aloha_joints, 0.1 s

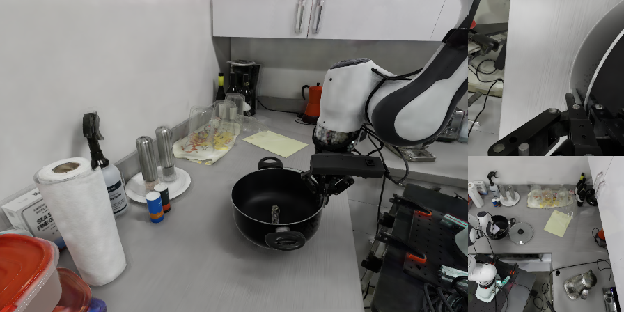R joints 17 1 5 -157 -4 156 85, 355 145 119, -4 -2 -100, 86 50 -4, 4. Camera 238 655 501, 56 -68 -47, -77 -64 2
[0.297, 0.022, 0.085, -2.743, -0.063, 2.714, 1.485, 0.05]

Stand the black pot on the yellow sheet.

[0.222, -0.151, 0.003, -2.723, -0.039, 2.568, 1.295, 0.00]
